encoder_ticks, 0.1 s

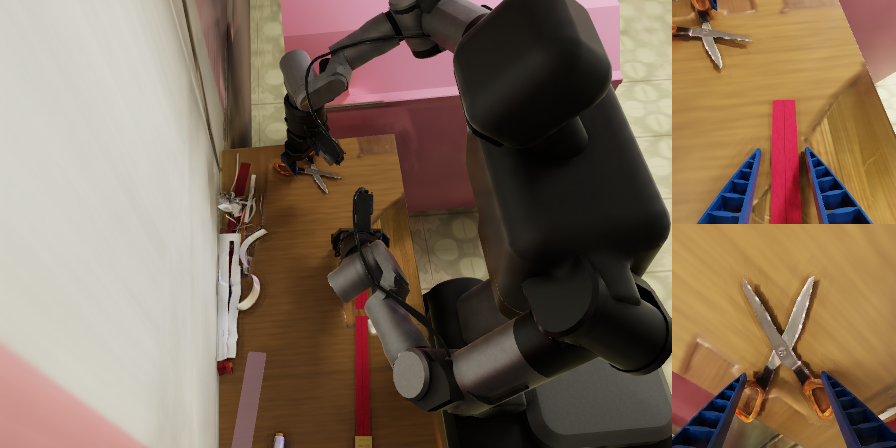R joints -29 -67 40 -80 111 -67 -28, 340 -414 21, 0 0 -100, 72 69 0, 76. L joints -44 9 -70 -74 -118 -37 -53, 228 -209 11, -6 -71 -70, -100 8 0, 43. Camera 340 468 1214, -4 -51 -86, -100 8 0
1721,1290,2507,1139,3307,1288,1731,76,1551,2153,1248,1203,702,1630,1450,43

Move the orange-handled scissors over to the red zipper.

1720,1298,2511,1150,3311,1294,1726,76,1551,2153,1245,1207,701,1627,1450,42
